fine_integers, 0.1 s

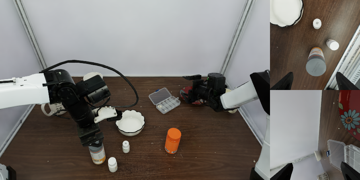R 493 -255 119, 82 49 -29, -33 0 -94, 85. L 164 133 156, 10 -18 -98, -93 -35 -4, 75. Camera -193 -8 648, 78 1 -63, 1 -100 0
49307,-25501,11886,-15736,10754,-5968,8512,16395,13272,15595,24979,-17326,2893,7505

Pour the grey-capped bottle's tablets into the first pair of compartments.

49587,-25902,12920,-15409,10549,-6274,8608,15797,14272,14007,25383,-17436,1755,7492
